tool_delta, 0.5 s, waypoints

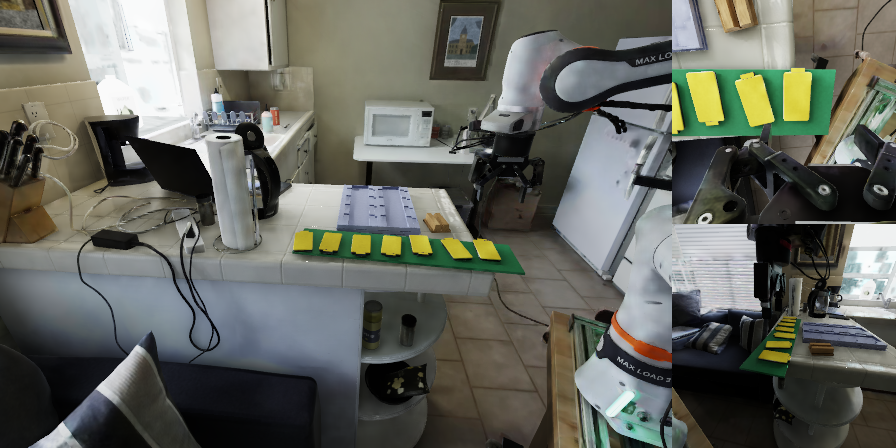R 389 304 725, 3 100 -1, 99 -3 -16, 88. Camera 460, 0 45 89, 100 -1 0

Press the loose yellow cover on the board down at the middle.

done
